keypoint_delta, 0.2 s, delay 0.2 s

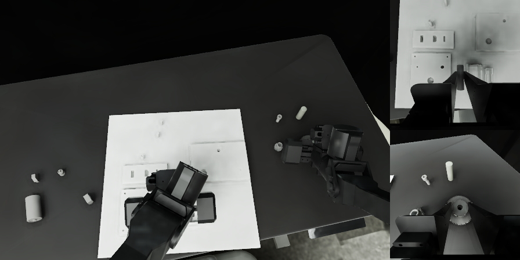R 318 732 330, 6 69 72, 100 0 -8, 29. L -52 693 157, -3 93 38, 100 1 7, 11. Camera 758, 0 89 45, 100 0 0

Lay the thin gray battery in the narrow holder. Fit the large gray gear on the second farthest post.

R500500500507500500492500501 L581509498494503493516504495
